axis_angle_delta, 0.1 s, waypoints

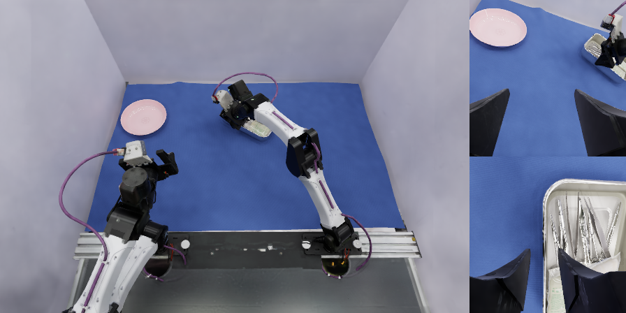R 497 36 56, 41 39 -82, 84 -51 18, 38. L 226 284 230, 98 4 -19, 10 -96 27, 86. Camera -176 54 952, 49 -2 -87, 0 -100 2

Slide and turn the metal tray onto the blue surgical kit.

right position: 0.3 -0.1 -1.6; rotation: 0.68 -0.29 -0.67 1.0; gripper: 3.8
left position: 0.0 0.0 0.0
